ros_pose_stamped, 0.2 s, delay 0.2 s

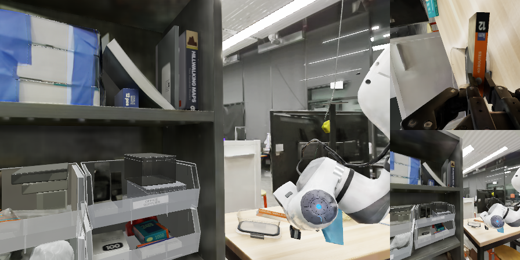R 493 -196 163, 55 -74 -39, -12 39 -91, 15. Camera 91 557 449, 78 -63 2, -63 -78 -1
pose: {position: {x: 0.4926, y: -0.1965, z: 0.1625}, orientation: {x: -0.210, y: 0.807, z: -0.510, w: 0.209}}
gripper: {position: 0.0152}

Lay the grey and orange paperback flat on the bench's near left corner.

pose: {position: {x: 0.5056, y: -0.2211, z: 0.0995}, orientation: {x: -0.271, y: 0.784, z: -0.526, w: 0.188}}
gripper: {position: 0.0001}
